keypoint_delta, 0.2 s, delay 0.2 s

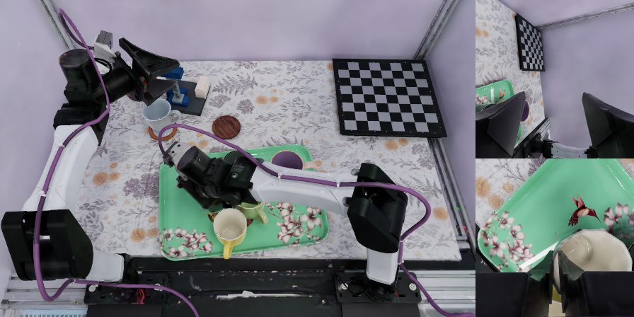R -120 820 384, -53 76 38, 58 0 81, 7. L -169 598 577, 69 14 71, 31 -94 -12, 71. Camera 948, -2 86 51, 100 3 0

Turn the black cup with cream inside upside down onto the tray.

R511421502489486509480487497 L500500500501495500499504501
